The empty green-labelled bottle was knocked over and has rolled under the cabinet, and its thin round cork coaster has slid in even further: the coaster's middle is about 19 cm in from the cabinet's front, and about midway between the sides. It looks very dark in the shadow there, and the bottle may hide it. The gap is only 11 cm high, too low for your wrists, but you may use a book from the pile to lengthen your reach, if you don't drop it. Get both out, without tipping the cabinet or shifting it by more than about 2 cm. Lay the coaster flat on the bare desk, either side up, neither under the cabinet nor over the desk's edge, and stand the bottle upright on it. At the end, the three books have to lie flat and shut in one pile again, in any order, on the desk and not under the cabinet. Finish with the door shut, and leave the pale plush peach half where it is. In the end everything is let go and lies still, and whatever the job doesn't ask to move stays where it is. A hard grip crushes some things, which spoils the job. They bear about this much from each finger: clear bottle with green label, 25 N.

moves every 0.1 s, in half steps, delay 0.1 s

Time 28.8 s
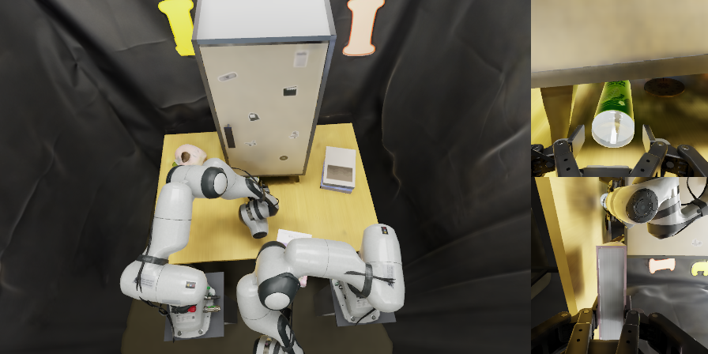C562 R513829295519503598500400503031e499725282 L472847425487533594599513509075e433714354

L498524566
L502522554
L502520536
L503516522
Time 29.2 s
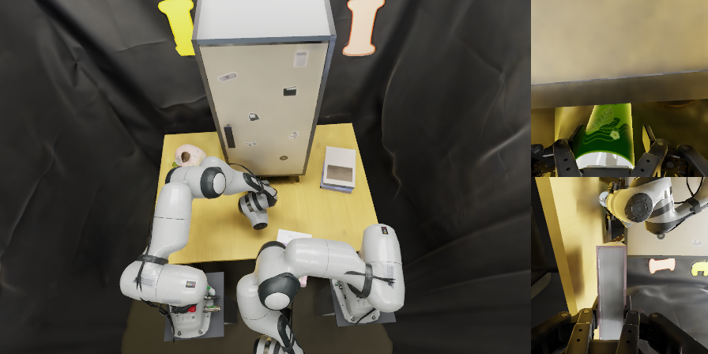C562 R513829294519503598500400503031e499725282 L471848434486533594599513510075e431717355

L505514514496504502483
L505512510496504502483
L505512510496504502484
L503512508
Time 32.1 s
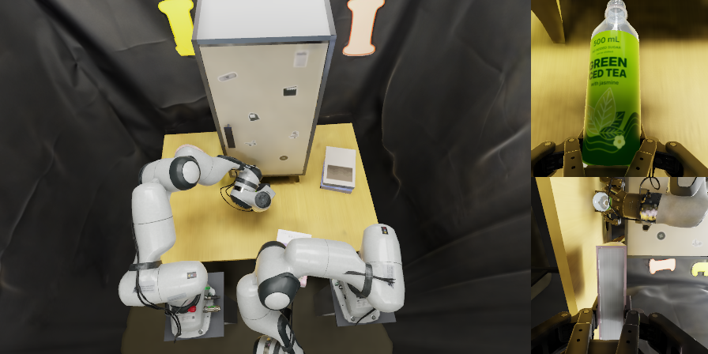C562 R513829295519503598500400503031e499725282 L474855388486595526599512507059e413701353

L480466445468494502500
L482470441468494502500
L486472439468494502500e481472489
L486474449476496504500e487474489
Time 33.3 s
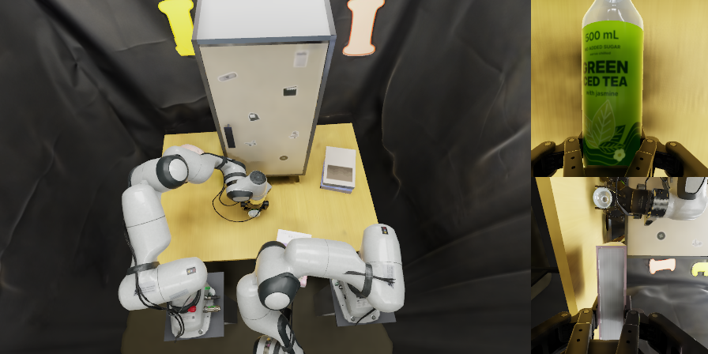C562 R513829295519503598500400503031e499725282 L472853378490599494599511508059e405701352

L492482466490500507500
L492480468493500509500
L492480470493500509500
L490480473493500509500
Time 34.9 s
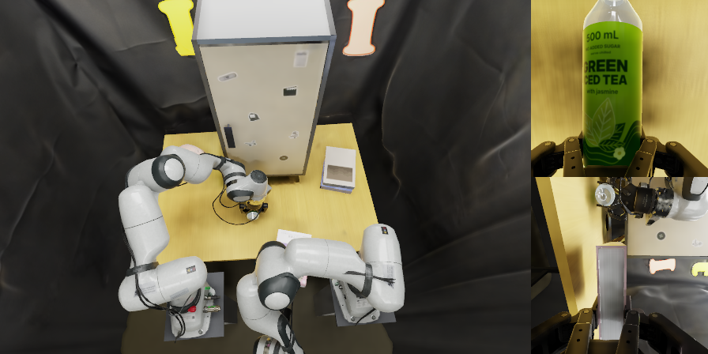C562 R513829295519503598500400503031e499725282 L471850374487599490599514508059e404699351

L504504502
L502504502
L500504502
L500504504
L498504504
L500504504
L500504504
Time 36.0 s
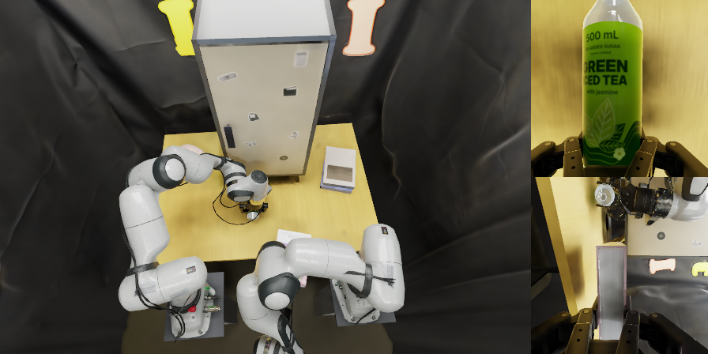C562 R513829295519503598500400503031e499725282 L471851374486599490599514508059e404699351

hold
hold
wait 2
L494498500504514498500
L488492503510530495500
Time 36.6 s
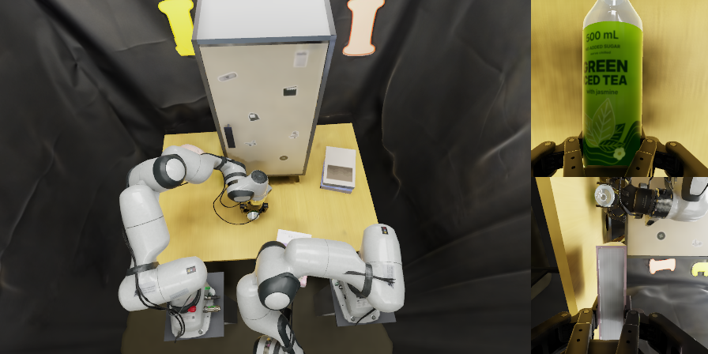C562 R513829295519503598500400503031e499725282 L471851374487599491599514508059e404699351

L482492503512546493500
L474490500512554493500
L468488498507558491500
L464486498505558492500
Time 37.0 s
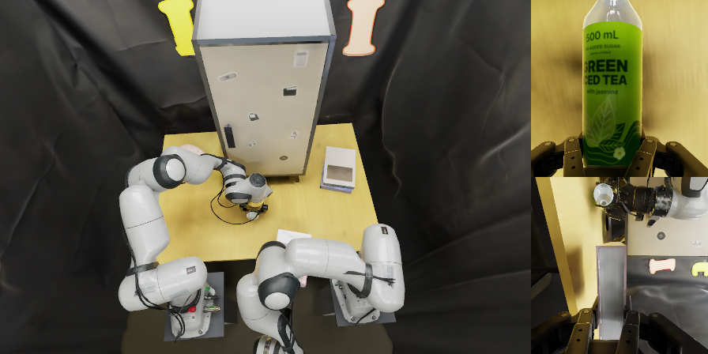C562 R513829295519503598500400503031e499725282 L471852375489599497599510487059e403699351

L462486501505560492500e471470484
L460486499505560492500e471470484
L462488499505560492500
L464486496505560492500
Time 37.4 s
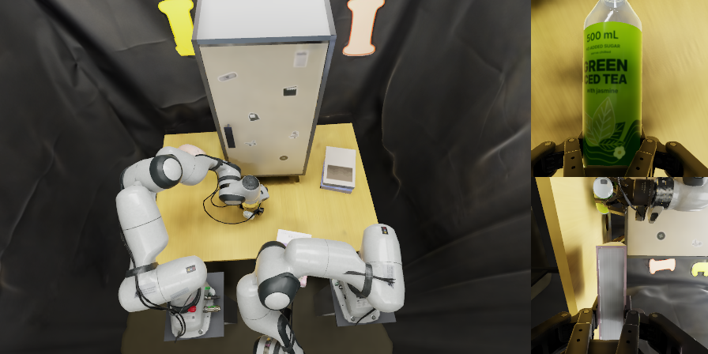C562 R513829295519503598500400503031e499725282 L467852377495600502590505458059e400697350

L468488496506560494500
L468488494506560494500
L468490494504560494500
L468490494504560494500
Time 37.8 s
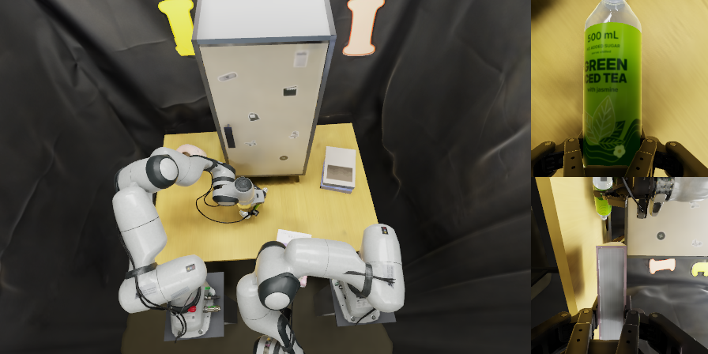C562 R513829295519503598500400503031e499725282 L464852377499600504578503437059e398696349

L468492494504560496500
L468492494506560496500e481482487
L469492492506560496500
L469492492504562496500
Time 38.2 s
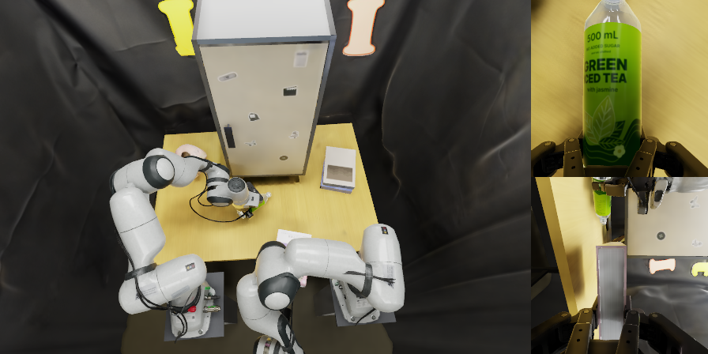C562 R513829295519503598500400503031e499725282 L460853378503600504554502416059e395696348

L469492492504562498500
L471492492504562498500
L471494492504560498500
L471496492504560496500
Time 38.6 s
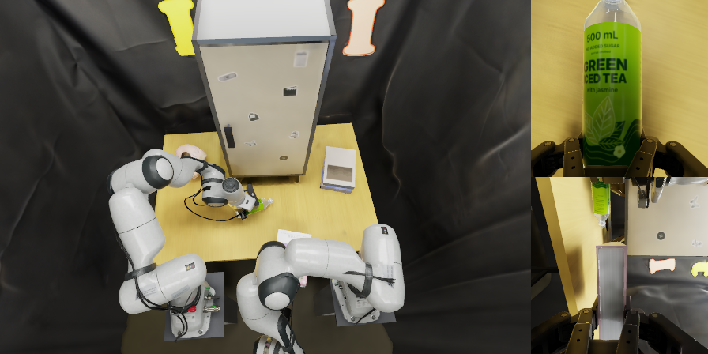C562 R513829295519503598500400503031e499725282 L457854379505600504532502405059e394696348

L472502494504554498500
L474506494504550498500
L481504493504536498500
L492502495502522498500
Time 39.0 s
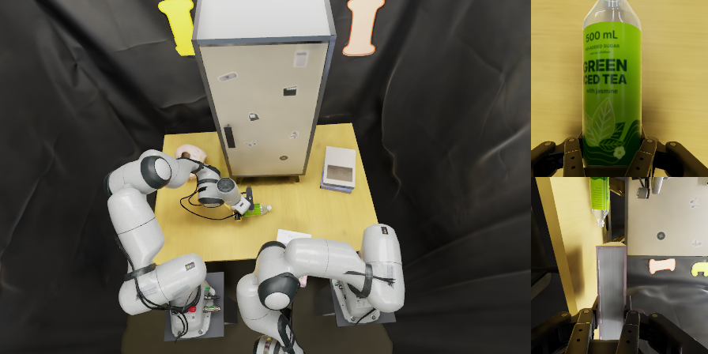C562 R513829295519503598500400503031e499725282 L453855378507600503510502400059e392696348

L498500494502514498524
L500498496502510498524
L500498496502508498523
L500498496502508498510
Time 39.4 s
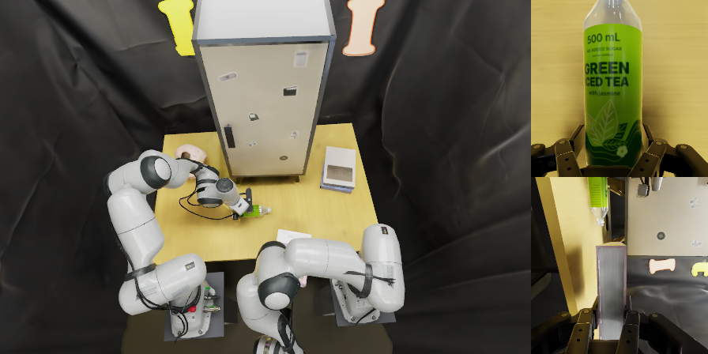C562 R513829295519503598500400503031e499725282 L453855378507600503506503400083e392696348

L500498496502506498500
L500498494
L502498494
L503500492
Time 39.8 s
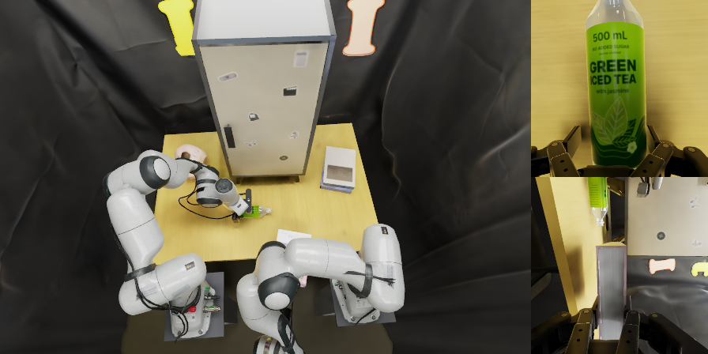C562 R513829295519503598500400503031e499725282 L453855379507600504504504400082e391696347

L503500492
L504502494
L502502496
hold
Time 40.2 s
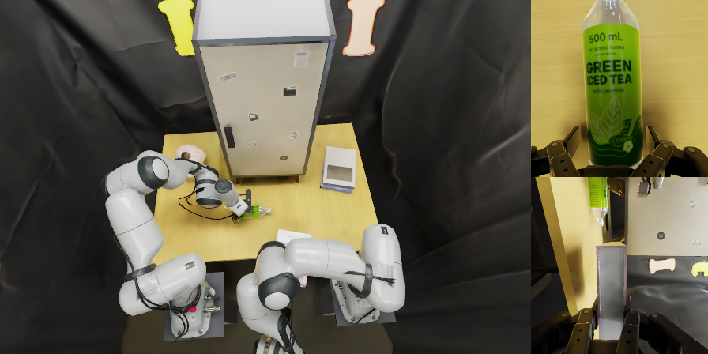C562 R513829295519503598500400503031e499725282 L453854378508600504504503400082e390696347

hold
L512496501501498514508
L524490502502498530508
L534484502503496542507e607468513
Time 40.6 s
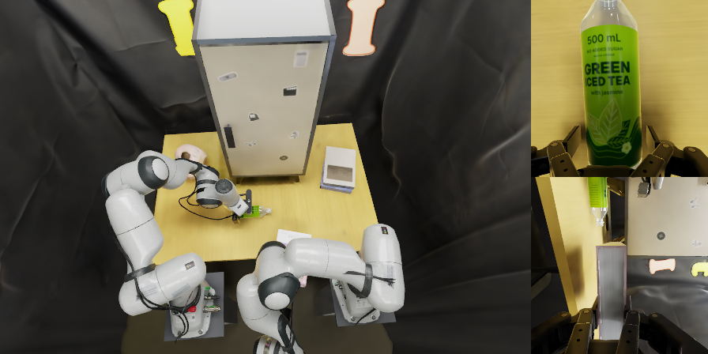C562 R513829295519503598500400503031e499725282 L454855377502600503503503400090e395696348

L546478501503494550500
L547472507508494554500
L541466517510494555500
L536460522512492555500
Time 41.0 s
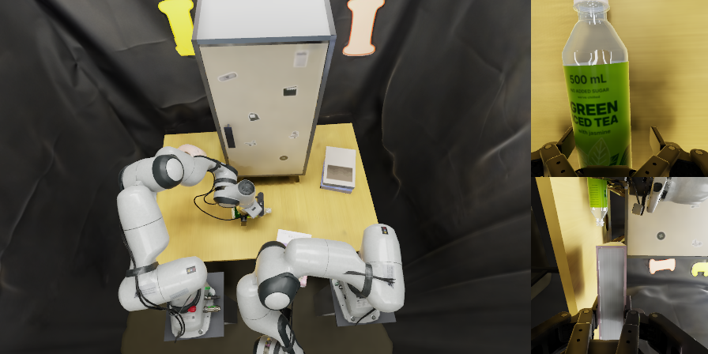C562 R513829295519503598500400503031e499725282 L461854375481598503502504400090e407695350

L532460522510492553500
L531464520510492553500
L533466518508490552500
L537474512507490548500
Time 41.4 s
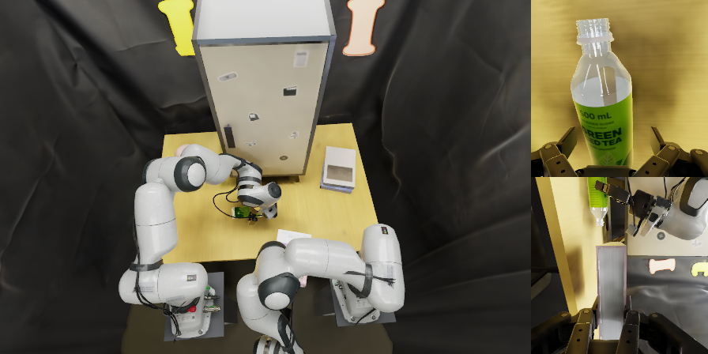C562 R513829295519503598500400503031e499725282 L466847377453588508501510400090e426695350

L539484507505490542500
L534494504504490536500
L522502502502490524500
L516504503501490520500
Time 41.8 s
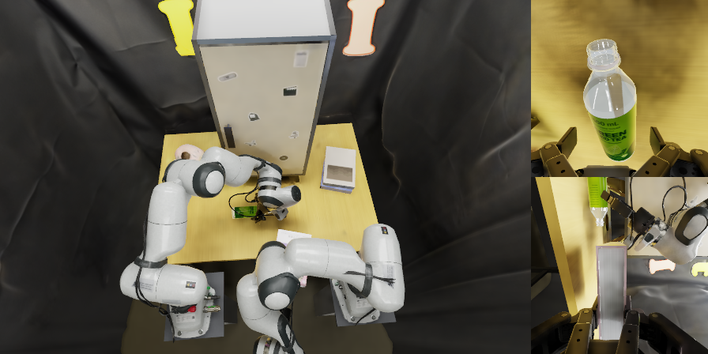C562 R513829295519503598500400503031e499725282 L471845378439579510500512401090e438699349

L512502501501490520500
L512496503501490522500
L520492501502492524500
L524492500501492522500
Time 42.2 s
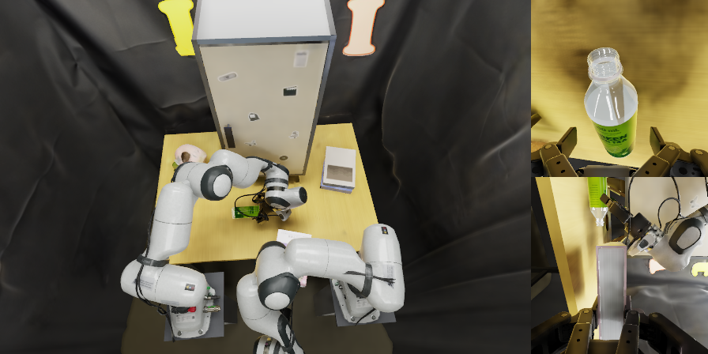C562 R513829295519503598500400503031e499725282 L471845378433574509502513401090e442703349

L522496499501494516500
L516498499501494512500
L508498499499494508500
L502498500498494506500
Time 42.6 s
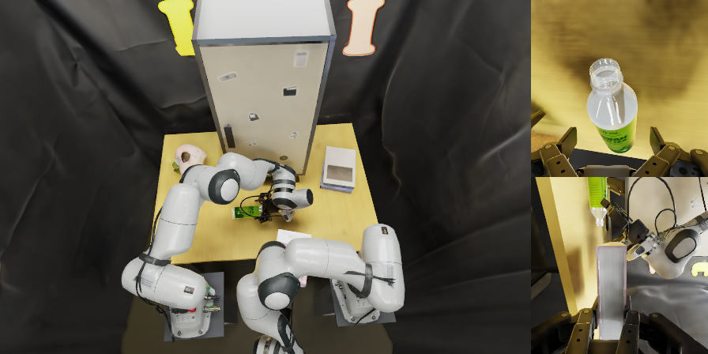C562 R513829295519503598500400503031e499725282 L474844378429570509501514401090e447706348

L502496500498494504500
L504496498498496504500
L506496500
L506498500
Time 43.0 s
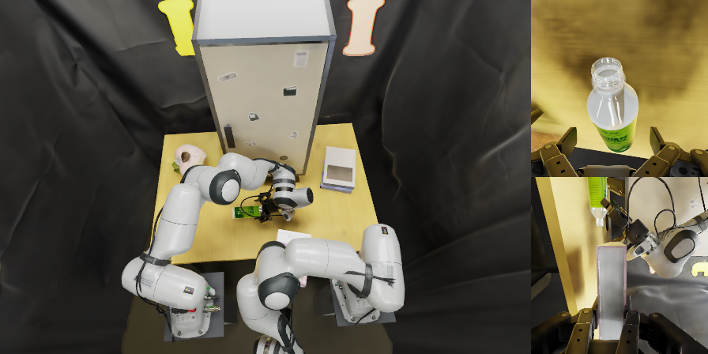C562 R513829295519503598500400503031e499725282 L473844378429570507503514401090e448706348

L504498500
hold
hold
hold
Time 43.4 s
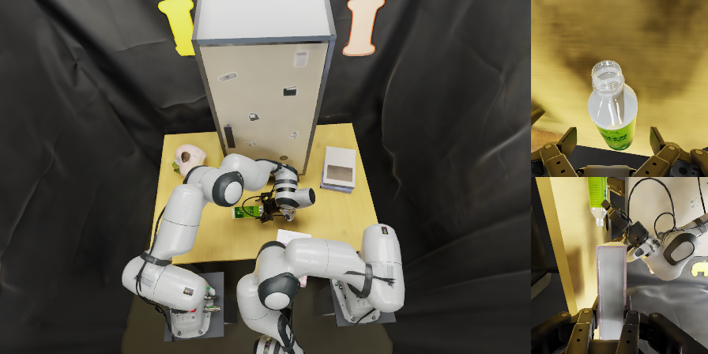C562 R513829295519503598500400503031e499725282 L474844378428569508503514401090e449707347

hold
hold
hold
hold
L480518501500496498489
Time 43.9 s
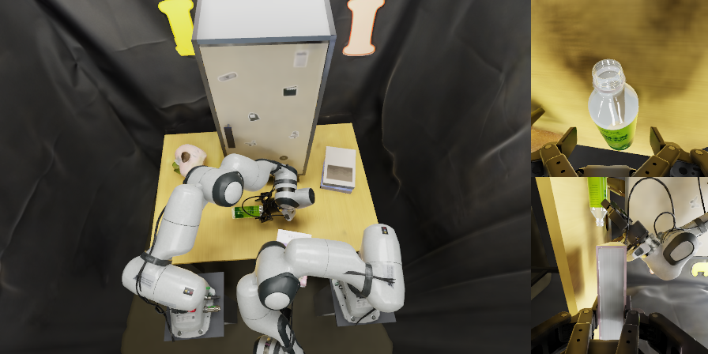C562 R513829295519503598500400503031e499725282 L474844378427568508503514401090e449707347

L460536505500494498489
L452546505500494498489
L454550505500494498500
L466542504
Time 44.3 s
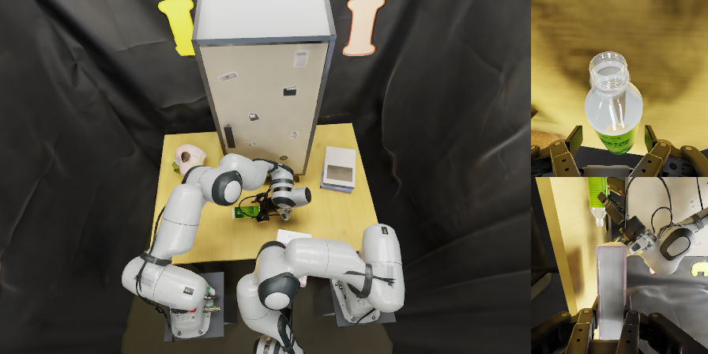C562 R513829295519503598500400503031e499725282 L467849378427568503507512401079e447709348

L478532505
L493520509506504496500
L501512510506504496500
L505508512508506495479
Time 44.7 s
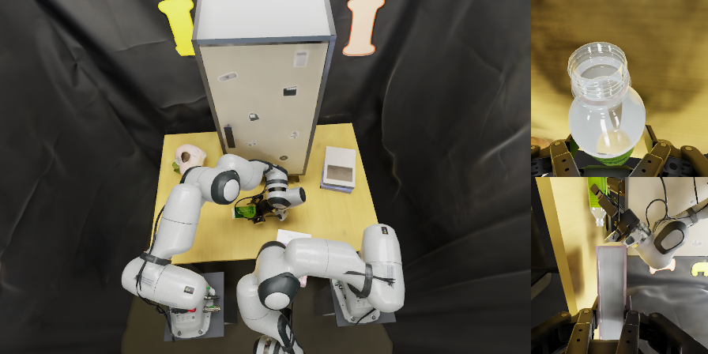C562 R513829295519503598500400503031e499725282 L464852378427568501508511401079e446711349

L505506512508506497479
L503506512508506497480
L503504512506506498500
L503504508506504498500
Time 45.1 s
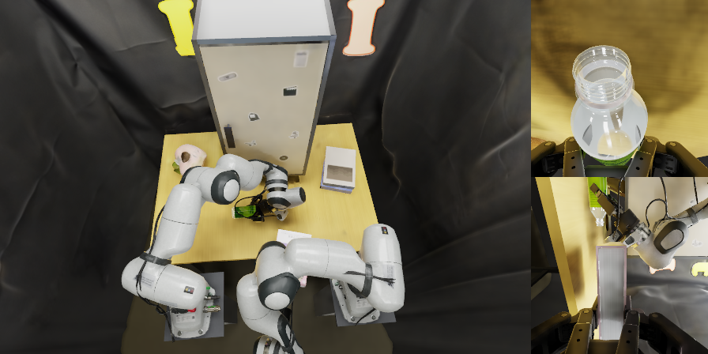C562 R513829295519503598500400503031e499725282 L465852379427568504506512401058e446711349

L502504502
L502504498
L500504496
L500502496
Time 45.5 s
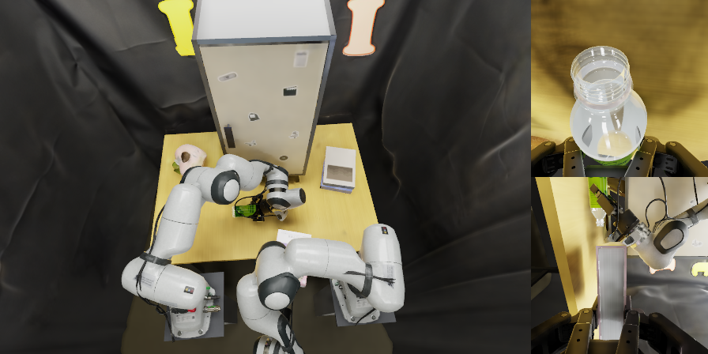C562 R513829295519503598500400503031e499725282 L465852380427568506506514401058e446711349

L500502496
L500502496
L493472492497500490500
L485444491499500482500
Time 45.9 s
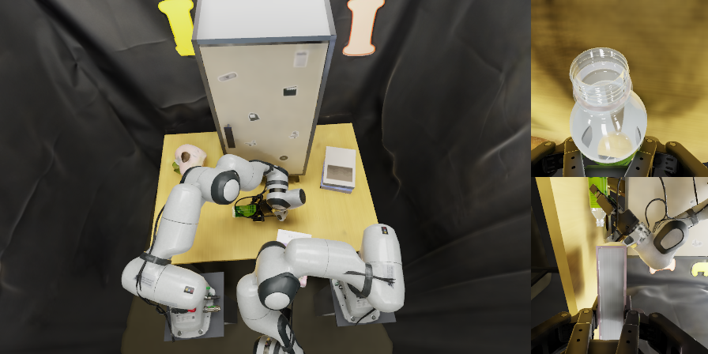C562 R513829295519503598500400503031e499725282 L465852379428569506505514401058e444709349

L477414488498502476500
L474412494499502482500
L460398497501504480500e426372473
L452396499500506476500e419362459
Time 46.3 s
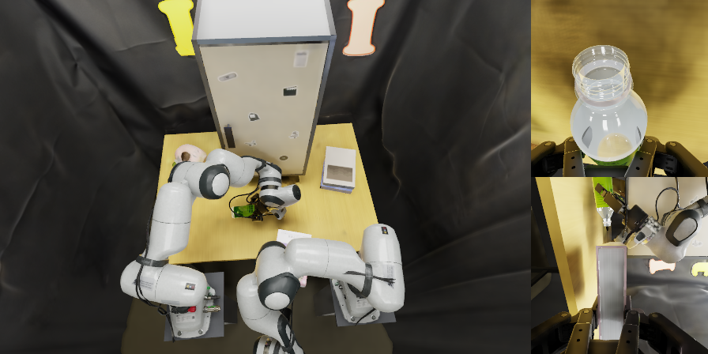C562 R513829295519503598500400503031e499725282 L464844378440580504508512401058e434696348

L450400497500506476500
R490502527500496500490 L442402496500508474500
R478506556500492500490 L440408498500508474500
R470508582500490500490 L438416500500508474500
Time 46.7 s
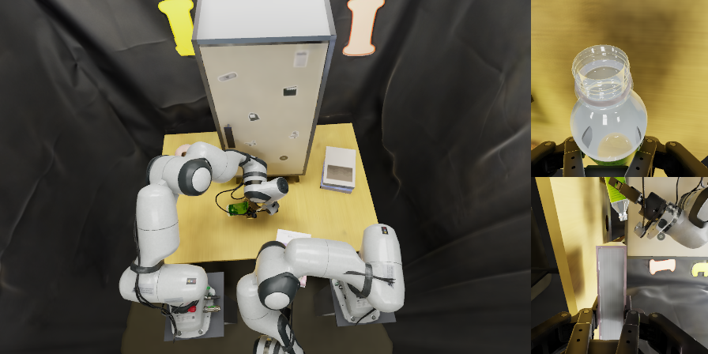C562 R511829296518503598502400503031e499725284 L459836377452588505509510401058e424684344

R479504576500492496490 L450432501501508482500
R481502581500490494490e500470524 L450436503501508482500
R478502584498488494490e501462518 L454436505501508480500
R470502590498484496490 L452432507500508476500
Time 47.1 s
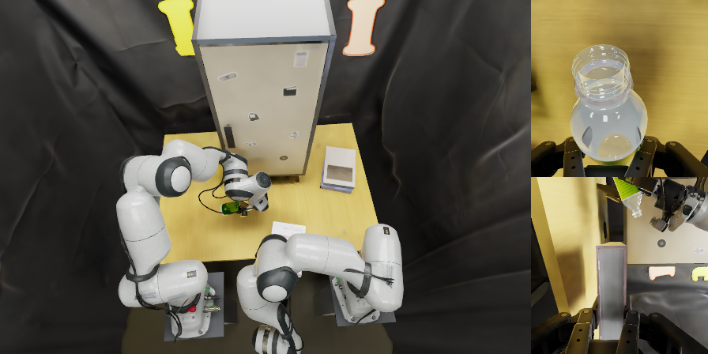C562 R508831307515500599502400500031e498726288 L453829376465594504509508401058e413673337

R473496570496486496490 L455440511503506484500
R469490574496486494490 L449436510503506484500
R465488581496486494490 L448434508503506482500
R460488593496484494490 L448430508502506478500
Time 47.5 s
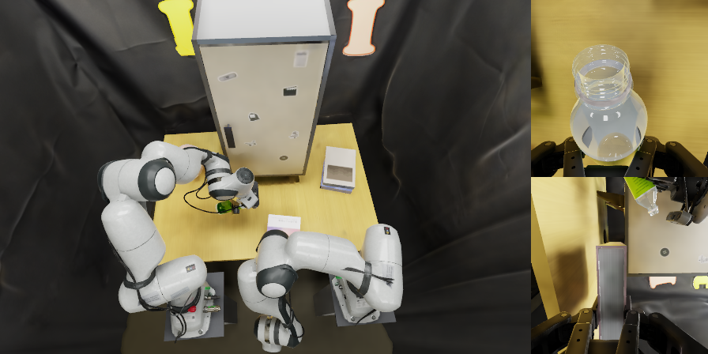C562 R504833317509499600502400499031e498725292 L448824376479598505507507400058e405666330

R471488578496488494490 L454440507501504486500
R475488582496490494490 L462452509
R476488584496490494490 L476466508
R470488594496488494490 L493474509
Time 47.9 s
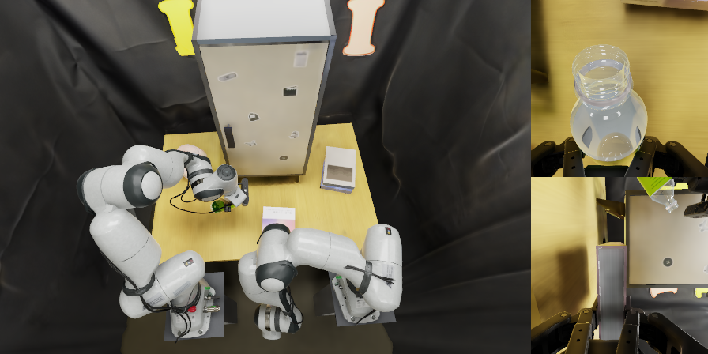C562 R500835330504499600502400499031e499723296 L443819376488599505507506400058e401662324

R475486576496490494490e505446508 L499476510502502506500
R479484582496492494490e505446510 L495478512502502506500
R480484584496492494490 L491480513502500506500
R474484594496490494490 L489484511500500506500
